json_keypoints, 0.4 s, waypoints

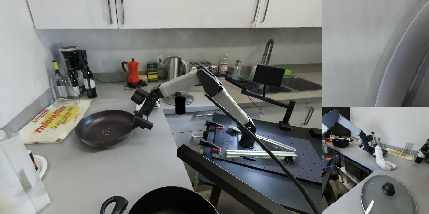R 577 85 27, 46 23 -86, 77 37 52, 11. Camera 147 779 543, 33 -83 -45, -93 -36 0
{"arm": {"points": [521.1, 56.8, 129.3, 564.6, 79.1, 18.6, 588.7, 90.6, 34.7]}}

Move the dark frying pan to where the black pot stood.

{"arm": {"points": [527.7, 64.7, 158.5, 586.6, 97.1, 58.6, 600.3, 104.5, 71.1]}}
